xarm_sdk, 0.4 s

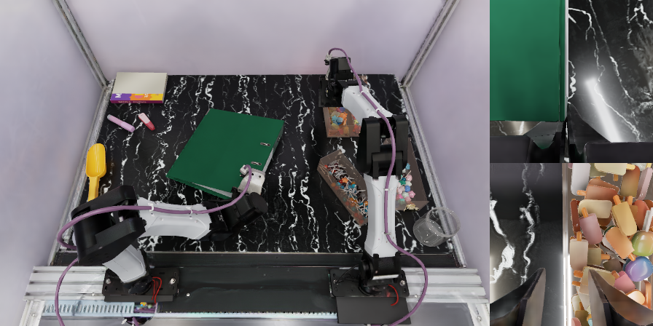R 601 -256 54, 66 0 -75, 1 -100 0, 31. L 212 14 51, 73 -28 -62, -37 -93 -1, 2. Camera -176 9 949, 51 2 -86, 1 -100 -2
right.set_servo_cartesian([600.7, -255.8, 54.0, 179.9, -41.7, 0.4])
right.set_gripper_position(307)
left.set_servo_cartesian([212.0, 14.4, 50.6, -179.1, -51.5, -22.2])
left.set_gripper_position(21)

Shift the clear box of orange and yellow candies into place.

right.set_servo_cartesian([560.9, -254.6, 94.6, 180.3, -40.8, 0.9])
right.set_gripper_position(310)
left.set_servo_cartesian([196.8, 61.1, 52.6, -178.6, -49.8, -29.1])
left.set_gripper_position(0)
